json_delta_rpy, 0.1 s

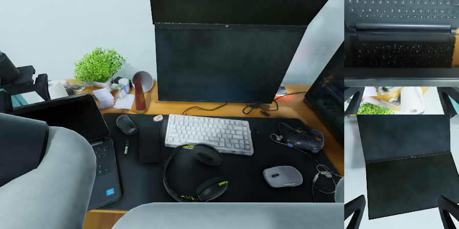R 243 -249 421, 92 14 -36, -10 99 13, 89. L 406 438 235, 11 4 -99, -37 93 0, 89. Base. Camera 64 59 533, 72 0 -70, 0 -100 0

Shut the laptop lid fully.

{"left": {"position": {"x": -15.3, "y": -5.0, "z": -4.7}, "rotation": {"roll": 0.1, "pitch": 0.4, "yaw": -0.2}}}
